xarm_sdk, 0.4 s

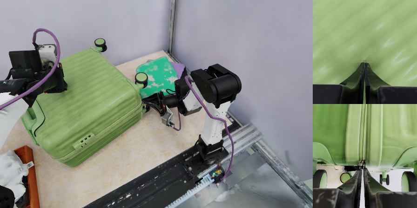R 339 -187 123, 29 95 -6, 2 6 100, 4. L 465 95 270, 75 -34 -57, -42 -91 -1, 0. Camera -114 3 753, 52 -29 -80, -49 -87 0
right.set_servo_cartesian([339.4, -186.9, 122.7, 93.7, -0.3, 163.0])
right.set_gripper_position(43)
left.set_servo_cartesian([464.7, 94.6, 269.8, -178.8, -55.6, -25.5])
left.set_gripper_position(0)

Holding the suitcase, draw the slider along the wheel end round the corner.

right.set_servo_cartesian([316.0, -181.2, 125.0, 93.3, -0.1, 164.3])
right.set_gripper_position(29)
left.set_servo_cartesian([454.3, 95.2, 254.6, -179.4, -51.3, -25.2])
